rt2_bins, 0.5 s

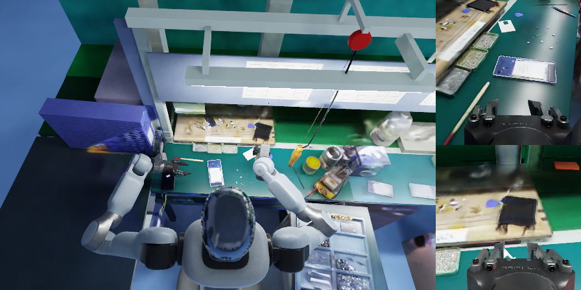R 610 -217 108, 76 -10 -64, -13 -99 0, 37. L 476 187 79, 25 -67 -69, -95 -32 -4, 51. Camera -145 28 1368, 52 0 -86, 1 -100 1

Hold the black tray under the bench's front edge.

0 177 133 126 129 128 115 184 155 107 122 133 132 91 161
